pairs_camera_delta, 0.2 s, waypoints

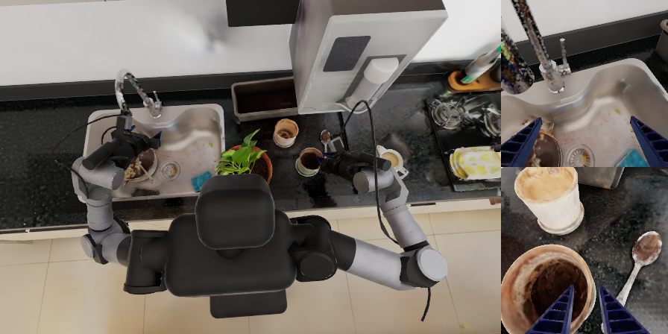R 287 -47 1031, -39 -35 85, 87 -44 22, 29. L -388 -140 946, 18 -59 78, 98 21 -6, 103. Camera 1058, 0 -31 -95

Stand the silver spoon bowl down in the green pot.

R: position x=+24 y=+15 z=-31 rotation rx=+2.0 ry=+0.8 rz=+3.2 grip=+1
